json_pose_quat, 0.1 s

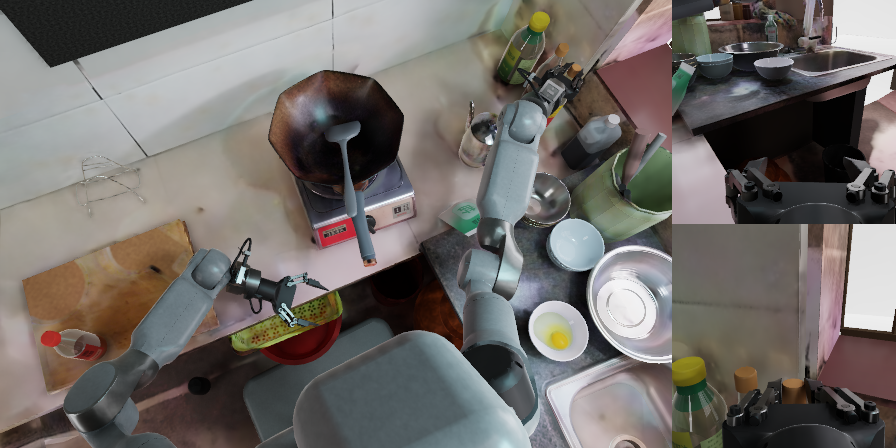R 534 -908 256, 35 -89 -28, -93 -37 0, 27. L 299 -69 109, -59 -71 -38, -77 64 -1, 87. Camera 93 -4 1312, 30 -15 -94, -45 -90 0
{"right": {"position": [0.534, -0.908, 0.256], "rotation": [0.338, 0.663, -0.451, 0.494], "gripper": 0.027}, "left": {"position": [0.299, -0.069, 0.109], "rotation": [0.504, 0.349, -0.754, 0.238], "gripper": 0.087}}

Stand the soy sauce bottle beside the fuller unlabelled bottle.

{"right": {"position": [0.535, -0.914, 0.256], "rotation": [0.338, 0.662, -0.451, 0.494], "gripper": 0.000}, "left": {"rotation": [0.503, 0.349, -0.754, 0.238], "gripper": 0.089}}
